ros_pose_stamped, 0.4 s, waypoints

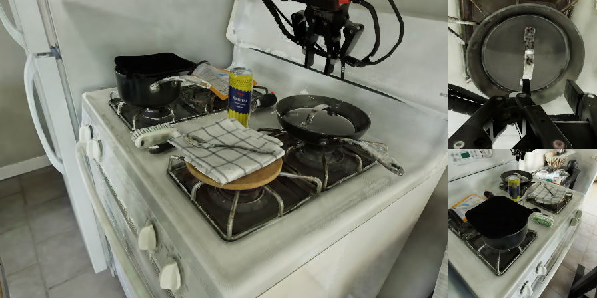R 742 -40 189, 22 6 -97, -3 100 6, 44. Camera 228 -377 351, 54 65 -53, 79 -62 4
pose: {position: {x: 0.7416, y: -0.0397, z: 0.1893}, orientation: {x: -0.011, y: 0.993, z: 0.031, w: 0.113}}
gripper: {position: 0.0441}

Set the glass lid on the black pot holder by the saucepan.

pose: {position: {x: 0.7560, y: -0.0469, z: 0.1831}, orientation: {x: 0.028, y: 0.997, z: -0.004, w: 0.069}}
gripper: {position: 0.0446}
